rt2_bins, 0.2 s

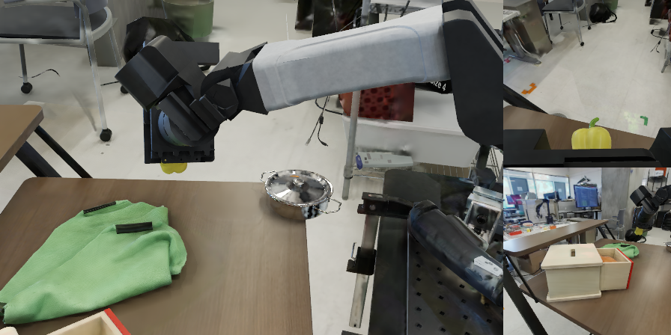R 646 -86 92, 51 -73 -46, -85 -52 -11, 38. Camera 331 552 498, 25 -82 -52, -96 -30 0

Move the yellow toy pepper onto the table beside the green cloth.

0 128 128 127 128 127 128 255
